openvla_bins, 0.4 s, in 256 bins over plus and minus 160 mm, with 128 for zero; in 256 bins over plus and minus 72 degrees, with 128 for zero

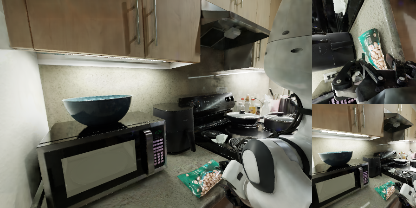R 269 304 527, -3 33 94, 5 94 -33, 60. Camera 446, -4 -99 -14

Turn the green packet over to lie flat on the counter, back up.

126 133 140 127 128 128 171
